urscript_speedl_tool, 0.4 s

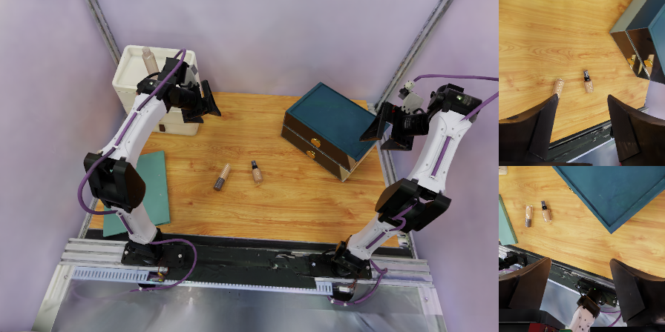R 392 647 475, -42 77 47, 88 48 1, 85. L -115 687 598, 44 74 51, 86 -51 -1, 66. Camera 949, 2 86 51, 100 -3 0

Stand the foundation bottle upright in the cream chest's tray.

speedl(in_tool([0.000, 0.000, 0.000, 0.00, 0.00, 0.00]), a=5) # right
rq_move(1) # right
speedl(in_tool([-0.081, 0.021, 0.079, 0.18, -0.28, -0.09]), a=5) # left
rq_move(59) # left
